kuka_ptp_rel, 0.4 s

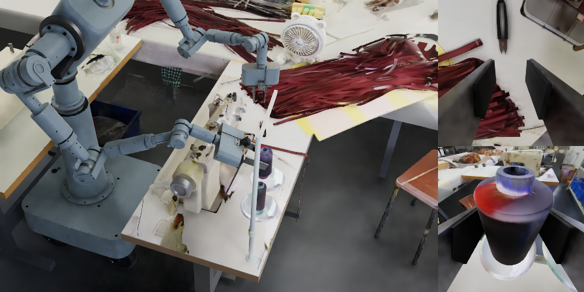R joints 162 -94 -99 -83 7 49 -4, 711 -132 296, 88 24 -41, 26 -97 -1, 59. L joints -154 -83 114 -91 -17 109 40, 534 375 130, 0 -1 -100, -91 -42 0, 36. Camera 1050 -1428 1620, -26 68 -69, 93 36 0

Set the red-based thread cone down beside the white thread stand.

R: PTP_REL {A1 -9.03, A2 8.42, A3 6.03, A4 -13.99, A5 12.24, A6 5.40, A7 -7.34}
R: GRIP(53.7)
L: GRIP(35.6)
